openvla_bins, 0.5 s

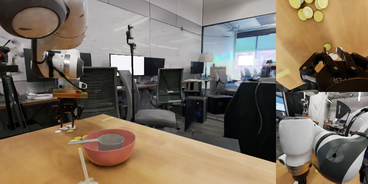R -331 154 767, -8 99 11, -93 -4 -37, 40. Camera 285, -2 -99 -14

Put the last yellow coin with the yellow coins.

130 133 129 128 132 122 119
